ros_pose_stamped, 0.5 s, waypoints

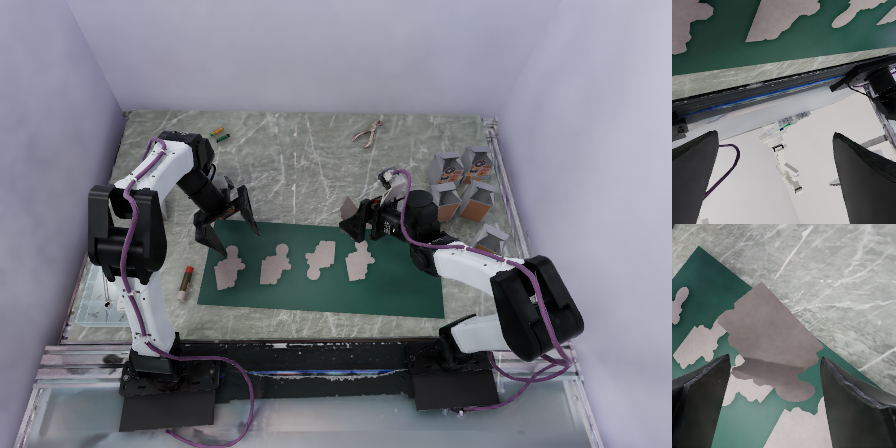R 310 -107 119, 65 67 -36, 54 -74 -41, 68. L 266 159 125, -34 -49 -80, 34 -86 38, 87. Camera -160 24 952, 48 -9 -87, -8 -100 6
right_pose: {position: {x: 0.3103, y: -0.1073, z: 0.1193}, orientation: {x: -0.811, y: -0.142, z: -0.461, w: 0.331}}
right_gripper: {position: 0.0679}
left_pose: {position: {x: 0.2657, y: 0.1587, z: 0.1248}, orientation: {x: 0.941, y: 0.130, z: -0.211, w: 0.231}}
left_gripper: {position: 0.0867}

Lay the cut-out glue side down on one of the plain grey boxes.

right_pose: {position: {x: 0.3264, y: -0.0755, z: 0.1773}, orientation: {x: -0.678, y: -0.226, z: -0.574, w: 0.400}}
right_gripper: {position: 0.0570}
left_pose: {position: {x: 0.3354, y: 0.0209, z: 0.1846}, orientation: {x: 0.786, y: 0.292, z: -0.375, w: 0.396}}
left_gripper: {position: 0.0878}
